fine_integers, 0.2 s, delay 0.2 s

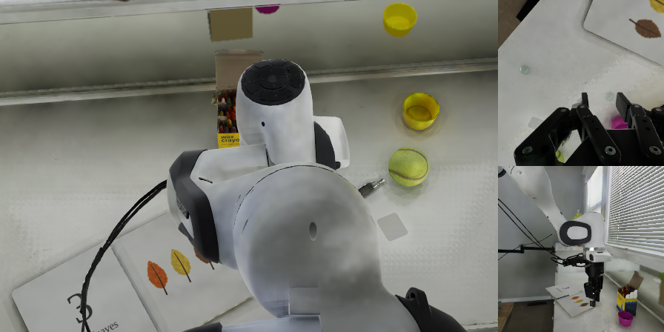R 521 -68 92, 4 -7 -100, 70 71 -2, 42. Camera 8 50 1149, 49 -7 -87, -14 -99 0
52134,-6801,9226,11677,28521,-770,4223

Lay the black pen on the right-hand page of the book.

55397,-13468,7395,15275,27364,-206,4139
